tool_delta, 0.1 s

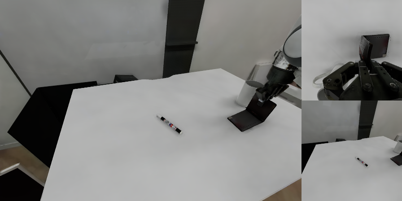R 484 317 407, 9 100 4, -96 9 -26, 10. Camera 427, 1 61 79, 100 -2 0

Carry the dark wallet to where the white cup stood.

R471535500500502502490
